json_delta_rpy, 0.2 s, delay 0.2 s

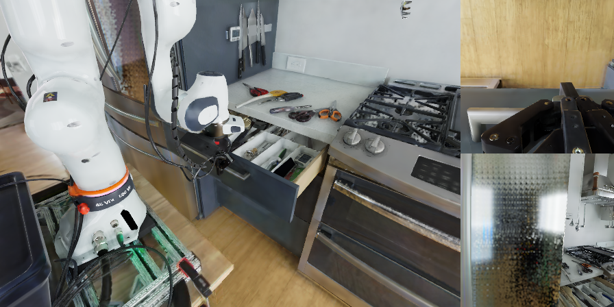R 333 -37 -91, 2 -1 -100, -9 100 -1, 0. Camera -57 -517 426, 55 60 -58, 73 -69 -2

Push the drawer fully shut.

{"arm": {"position": {"x": 26.1, "y": 2.5, "z": -0.3}, "rotation": {"roll": 0.2, "pitch": -2.2, "yaw": 0.0}, "grip": 0.01}}
